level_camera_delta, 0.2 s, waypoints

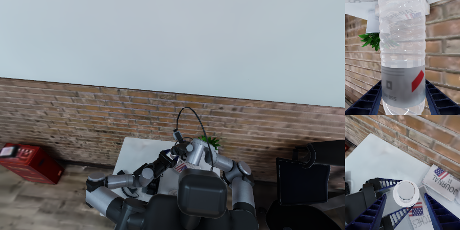R 49 947 548, -33 74 58, 87 1 49, 66. L 44 1050 562, 61 32 72, -76 0 65, 65. Camera 1265, 2 76 65, 100 -3 0

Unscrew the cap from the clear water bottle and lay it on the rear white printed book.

R497512510500501499499 L500500500500500500460
